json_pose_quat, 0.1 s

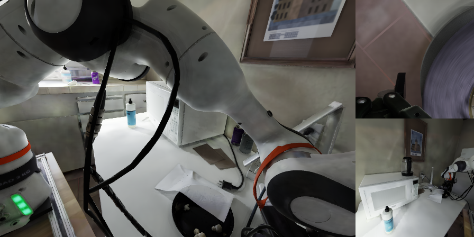R 361 -633 24, -1 2 -100, 83 56 0, 76. Camera 72 -521 460, 70 61 -37, 67 -74 6
{"arm": {"position": [0.361, -0.633, 0.024], "rotation": [0.011, -0.471, -0.882, -0.006], "gripper": 0.076}}

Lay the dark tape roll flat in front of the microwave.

{"arm": {"position": [0.363, -0.638, 0.022], "rotation": [0.003, -0.463, -0.886, -0.001]}}
